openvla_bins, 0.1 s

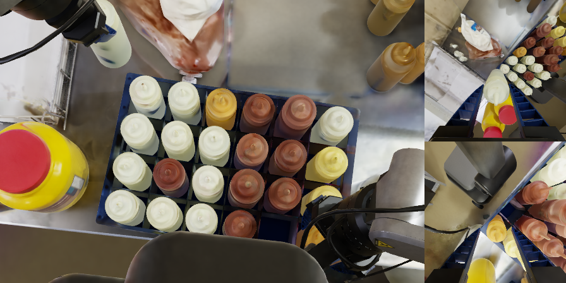R 183 171 972, -21 35 91, -57 -80 17, 72. L -162 -175 819, 22 5 98, 57 80 -17, 55. Camera 1169, 0 -19 -98

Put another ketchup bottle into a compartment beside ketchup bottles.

116 119 113 128 129 129 181 128 128 128 128 128 128 102
